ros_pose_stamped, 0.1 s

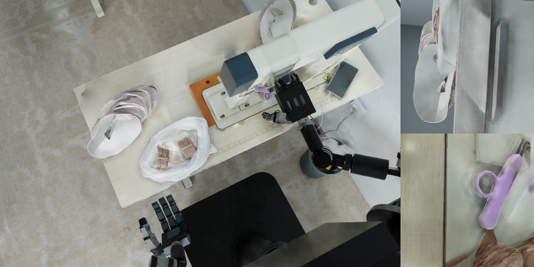R 468 -283 65, 25 7 -97, -77 62 -15, 114, tips -112 -40 144, -161 -173 131, -136 -195 131, -109 -214 123. L 285 316 -34, 91 15 39, 38 -65 -65, 114, tips -111 42 144, -162 175 129, -136 196 129, -109 215 122. Camera 164 165 1211, 26 -12 -96, -43 -90 0
right_pose: {position: {x: 0.4680, y: -0.2831, z: 0.0652}, orientation: {x: -0.436, y: 0.891, z: -0.021, w: 0.127}}
right_gripper: {position: 0.1140}
right_thumb: {thumb_x: -0.1117, thumb_y: -0.0404, thumb_z: 0.1443}
right_index: {index_x: -0.1613, index_y: -0.1734, index_z: 0.1306}
right_middle: {middle_x: -0.1357, middle_y: -0.1951, middle_z: 0.1309}
right_ring: {ring_x: -0.1090, ring_y: -0.2138, ring_z: 0.1229}
left_pose: {position: {x: 0.2854, y: 0.3159, z: -0.0338}, orientation: {x: -0.526, y: 0.172, z: -0.741, w: 0.380}}
left_gripper: {position: 0.1140}
left_thumb: {thumb_x: -0.1113, thumb_y: 0.0416, thumb_z: 0.1440}
left_index: {index_x: -0.1619, index_y: 0.1755, index_z: 0.1292}
left_middle: {middle_x: -0.1357, middle_y: 0.1964, middle_z: 0.1295}
left_ring: {ring_x: -0.1089, ring_y: 0.2151, ring_z: 0.1217}

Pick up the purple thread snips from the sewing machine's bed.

right_pose: {position: {x: 0.4732, y: -0.2866, z: 0.0655}, orientation: {x: -0.436, y: 0.891, z: -0.021, w: 0.122}}
right_index: {index_x: -0.1608, index_y: -0.1728, index_z: 0.1309}
right_middle: {middle_x: -0.1358, middle_y: -0.1953, middle_z: 0.1309}
left_pose: {position: {x: 0.2840, y: 0.3177, z: -0.0347}, orientation: {x: -0.518, y: 0.174, z: -0.744, w: 0.384}}
left_thumb: {thumb_x: -0.1116, thumb_y: 0.0413, thumb_z: 0.1441}
left_index: {index_x: -0.1621, index_y: 0.1756, index_z: 0.1291}
left_middle: {middle_x: -0.1354, middle_y: 0.1960, middle_z: 0.1296}
left_ring: {ring_x: -0.1086, ring_y: 0.2147, ring_z: 0.1219}
